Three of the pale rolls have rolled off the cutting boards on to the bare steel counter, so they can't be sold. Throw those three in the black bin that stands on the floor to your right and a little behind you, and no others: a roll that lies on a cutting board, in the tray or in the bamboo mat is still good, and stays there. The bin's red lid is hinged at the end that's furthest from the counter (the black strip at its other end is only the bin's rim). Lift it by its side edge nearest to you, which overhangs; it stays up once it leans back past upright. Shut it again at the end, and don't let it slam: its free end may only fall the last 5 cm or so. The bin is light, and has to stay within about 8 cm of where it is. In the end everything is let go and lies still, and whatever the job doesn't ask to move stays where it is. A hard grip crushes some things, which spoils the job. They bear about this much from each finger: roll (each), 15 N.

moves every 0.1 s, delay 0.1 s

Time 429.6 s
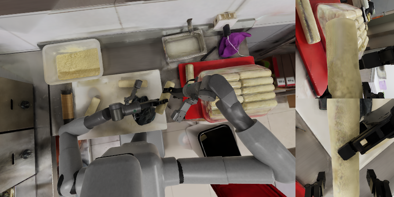C585 R532685276459591503415461534062e607616211 L528690268593529525534408482043e397697223

R497507500
R496509500
R496509499e502508504
R497507499e503510503
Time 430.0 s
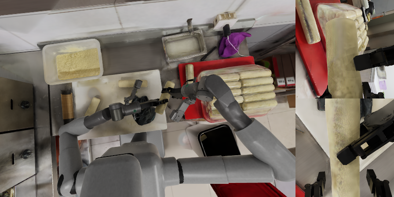C585 R531688276460591504414461534062e607617212 L528690268593529525534408482043e397697223

R497506499
R498506499500500500495
R497506500500500500495
R497506500500500500494
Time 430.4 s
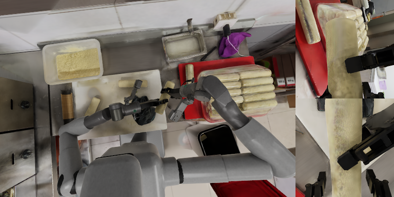C585 R529690276459591503415460534058e607619214 L528690268593529525534408482043e397697223

R499504499500500500494
R500502499500500500494e502505500
R500501499500500500494
R499500500500500500494
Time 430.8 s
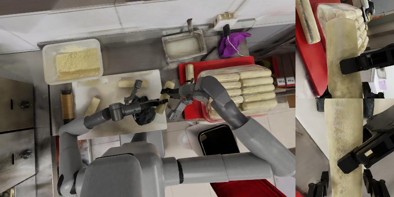C585 R529691276459591504415460534050e607619214 L528690268593529525534408482043e397697223

R500500500500500500494
R500500500500500500494
R500500500500500500494
R499500500500500500494
